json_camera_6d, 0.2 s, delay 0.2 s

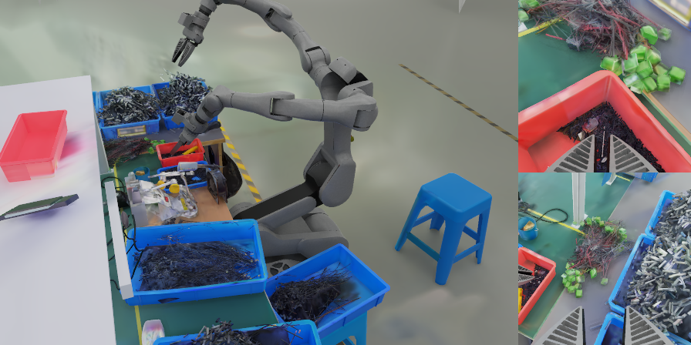R -369 -504 2065, -51 84 18, -67 -52 53, 38. L -380 -94 2026, -58 54 61, 29 -56 77, 11. Camera 1112, 0 -83 -56
{"right": {"position": [-0.369, -0.504, 2.065], "rotation": [-0.536, -0.147, -0.831, -0.674, -0.518, 0.527], "gripper": 0.038}, "left": {"position": [-0.380, -0.094, 2.026], "rotation": [-0.760, -0.628, -0.166, 0.295, -0.561, 0.774], "gripper": 0.011}}

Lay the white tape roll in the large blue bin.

{"right": {"position": [-0.369, -0.504, 2.065], "rotation": [-0.535, -0.147, -0.832, -0.674, -0.519, 0.526], "gripper": 0.039}, "left": {"position": [-0.382, -0.093, 2.024], "rotation": [-0.760, -0.628, -0.165, 0.294, -0.558, 0.776], "gripper": 0.011}}
